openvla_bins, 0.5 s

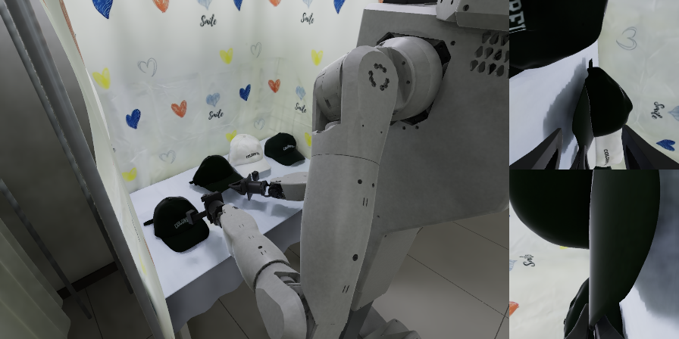R -104 74 1217, -94 -4 33, 14 85 50, 4. L -182 122 1040, -49 -17 85, -18 -94 -30, 48. Base. Camera 826, 0 -83 -56

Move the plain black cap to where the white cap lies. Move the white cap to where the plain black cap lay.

119 141 134 132 128 126 0 126 129 126 127 127 128 140 128 128 128
